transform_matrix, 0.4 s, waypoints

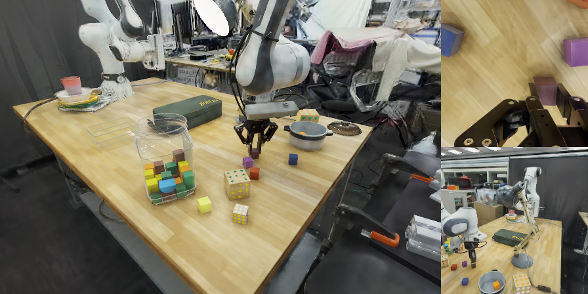R 520 21 28, -1 0 -100, 52 85 0, 25. Camera 115 524 395, 65 -58 -49, -67 -74 -2
matrix: -0.854 0.520 -0.007 0.520 0.520 0.854 0.005 0.021 0.009 0.000 -1.000 0.028; gripper: 0.025

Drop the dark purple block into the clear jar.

matrix: -0.860 0.511 -0.006 0.517 0.511 0.860 0.004 0.023 0.007 0.000 -1.000 0.089; gripper: 0.000
